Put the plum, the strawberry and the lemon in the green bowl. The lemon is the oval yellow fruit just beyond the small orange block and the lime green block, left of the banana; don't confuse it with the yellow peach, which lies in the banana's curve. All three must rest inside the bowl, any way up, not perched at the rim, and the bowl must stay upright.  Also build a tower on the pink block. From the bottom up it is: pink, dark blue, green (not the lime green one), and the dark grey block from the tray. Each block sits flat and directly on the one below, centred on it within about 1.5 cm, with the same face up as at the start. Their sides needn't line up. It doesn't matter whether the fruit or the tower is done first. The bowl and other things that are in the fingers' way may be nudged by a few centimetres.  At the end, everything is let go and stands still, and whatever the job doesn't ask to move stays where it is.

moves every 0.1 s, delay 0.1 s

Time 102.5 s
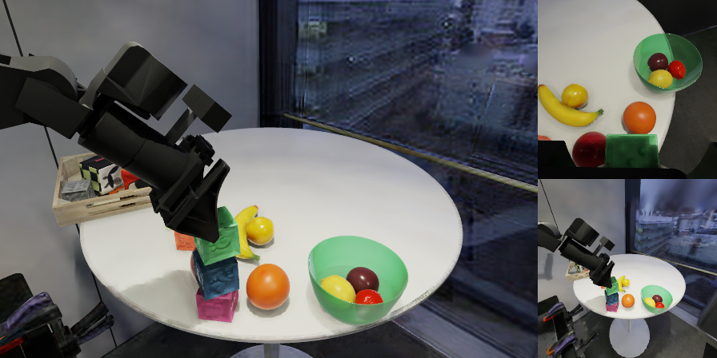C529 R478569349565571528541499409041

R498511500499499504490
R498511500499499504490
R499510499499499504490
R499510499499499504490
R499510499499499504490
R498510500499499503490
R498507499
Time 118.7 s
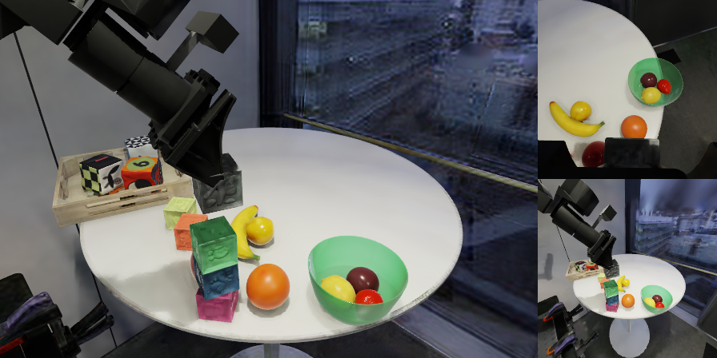C529 R481550349565571526539498408041

R501507506504496493490
R499500506504497493490
R498498505503497496490
R496502503502497499490
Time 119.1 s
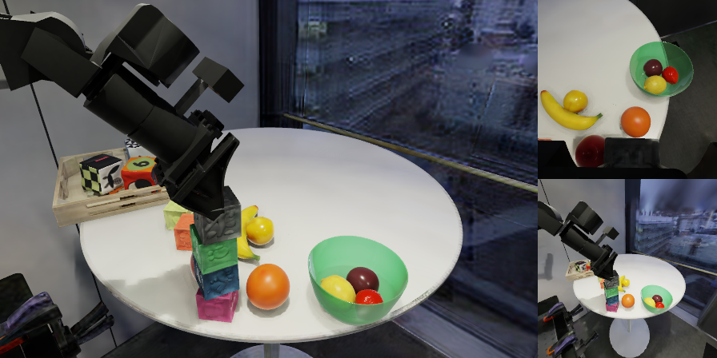C529 R480560349563573526540498408041

R495500502
R495499503501497500490
R495498504501497499490
R495497503501497499490
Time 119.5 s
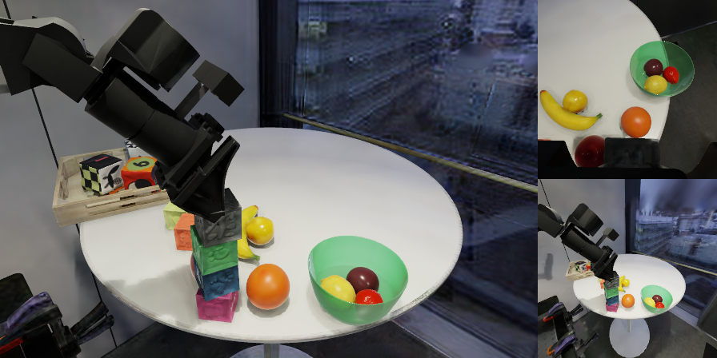C529 R480561349563573526540498408041

R495497502501497499490
R496497502
R496497502
R496496502
R496496501
R497497501
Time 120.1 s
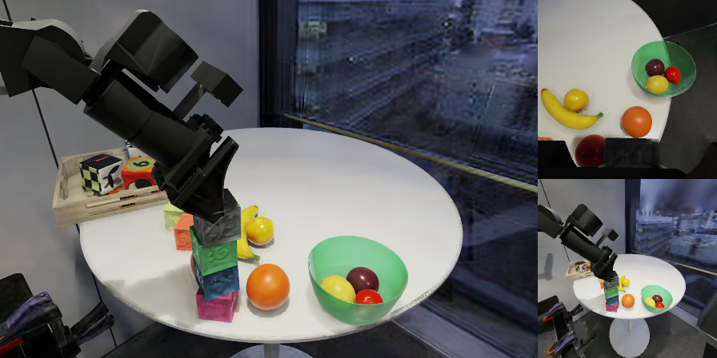C529 R480561350563573527542498409041

R499497501
R500498501
hold
hold
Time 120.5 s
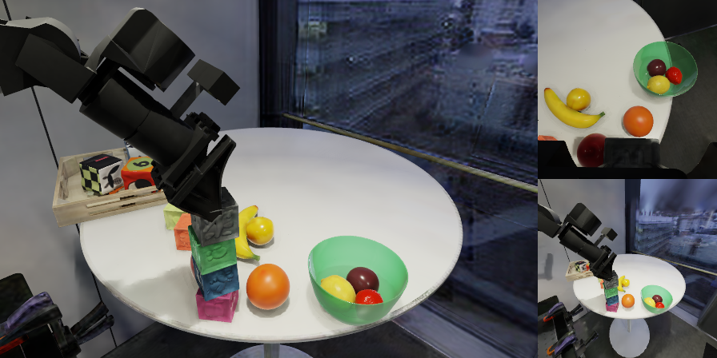C529 R479561350563572528543498410041

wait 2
R500498500501501500534
R500498500501501500534
R494489497501501500526
R488480494
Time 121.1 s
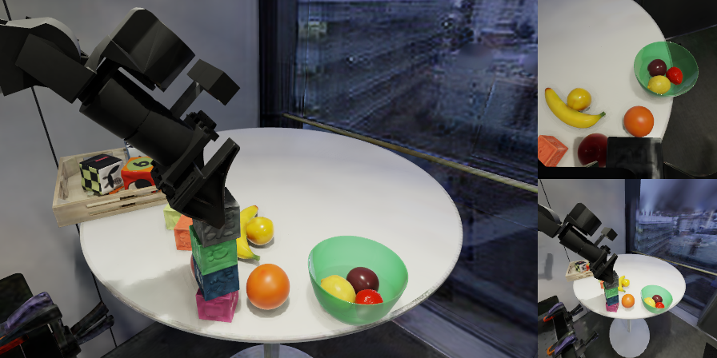C529 R479561350563572529543499410072

R478466489502501496500
R471453485504501493500
R469453484504501491500
R471462485504501493500
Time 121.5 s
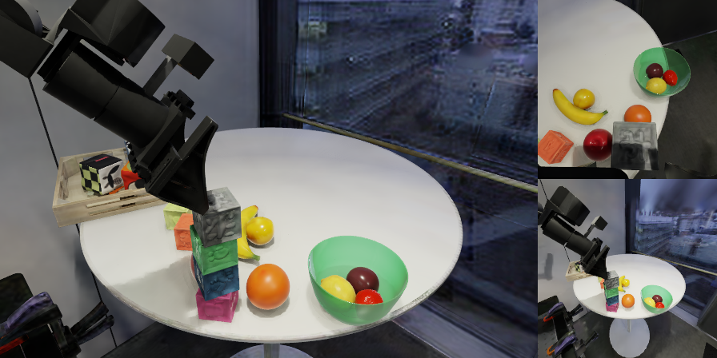C529 R473551347567568531543499410074

R482484491
R492502495
R498513498498501505500
R500515499497501505500
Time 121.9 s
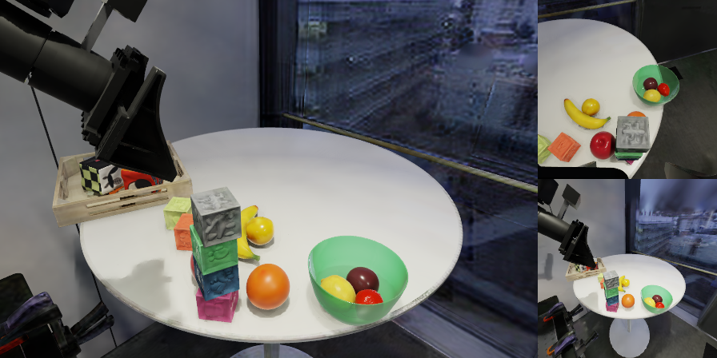C529 R467540344572560533543499410074

R500514499498501505500
R500514499498501505500
R501513500498501505500
R501511500498501504500
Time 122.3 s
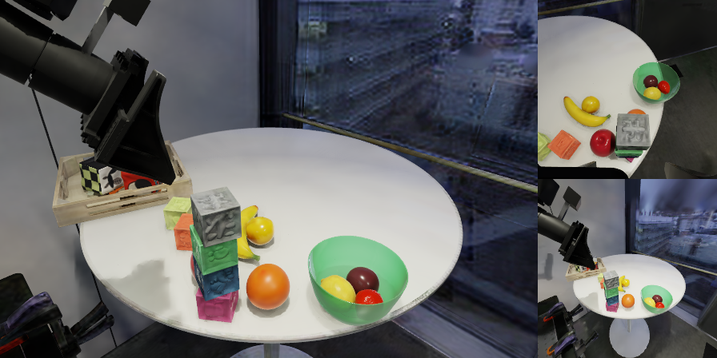C529 R467541344571562533543499410074

R501507500
hold
hold
R500498500
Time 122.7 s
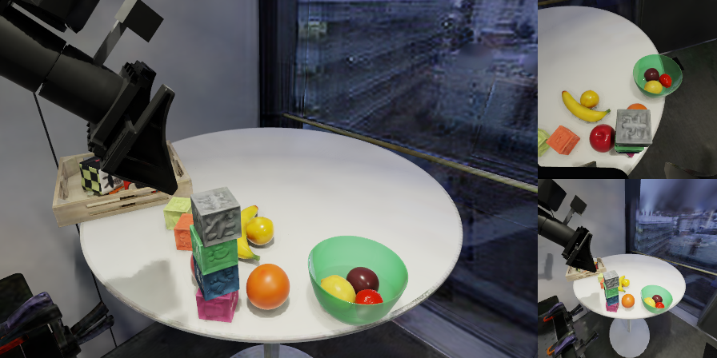C529 R467544344569565532542499409074

R500498500
R500498500
R500498500
R500498500
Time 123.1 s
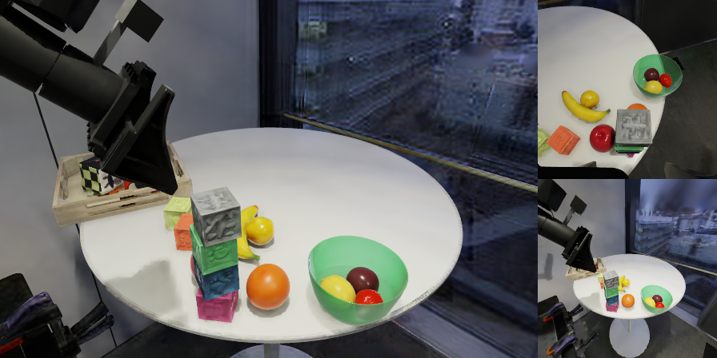C529 R467544344569565532542499409074

R500498500
R500498500
R500498500
R501498500
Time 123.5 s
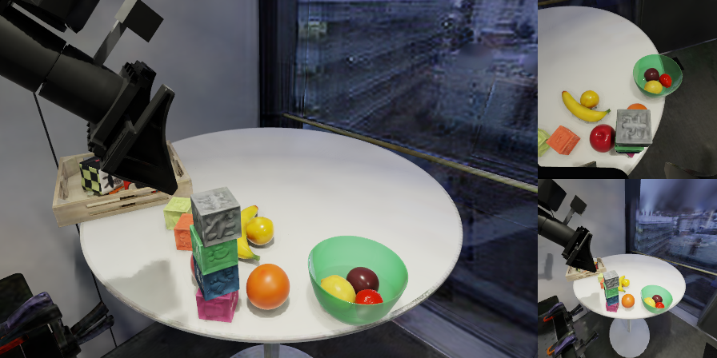C529 R467544344569565532542499409074

R501498500
R500498500
R500498500
R500498500
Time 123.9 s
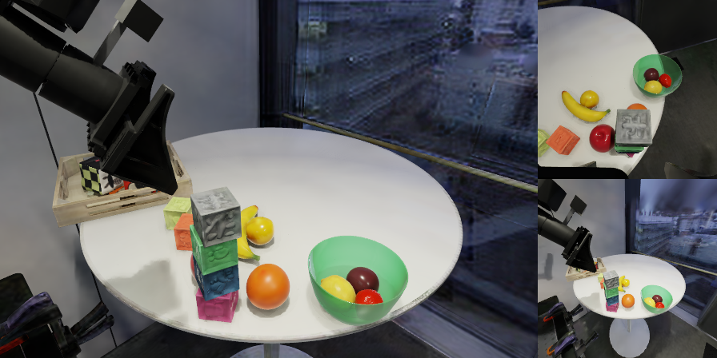C529 R467544344569565532542499409074

R500498500
hold
R500498500
R500498500
done
